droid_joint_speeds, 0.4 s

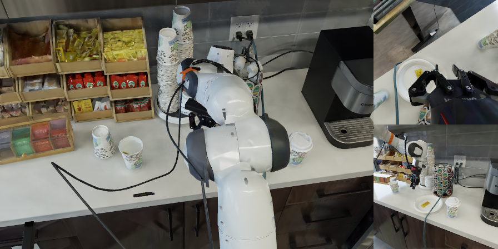R joints -2 31 -13 -90 16 101 20, 596 -85 129, -28 23 -93, 65 76 -1, 50. Camera -189 200 1138, 64 -18 -74, -27 -96 0

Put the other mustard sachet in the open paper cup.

[-0.10, 0.10, -0.03, 0.00, -0.09, 0.07, -0.31, 0.44]
